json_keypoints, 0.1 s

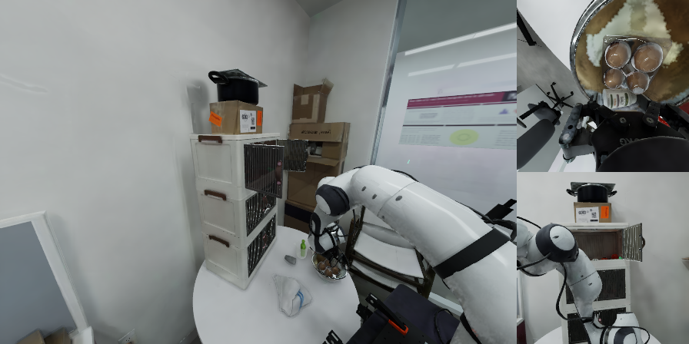R 465 -352 57, -26 -28 -92, 97 -7 -25, 87. Camera 71 404 831, 84 -48 -26, -50 -87 -2
{"arm": {"points": [496.3, -318.4, 167.5, 413.4, -348.0, 70.1, 516.6, -355.6, 43.2]}}

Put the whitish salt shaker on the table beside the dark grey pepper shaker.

{"arm": {"points": [496.4, -320.6, 162.9, 415.0, -350.6, 64.2, 518.8, -357.5, 38.8]}}
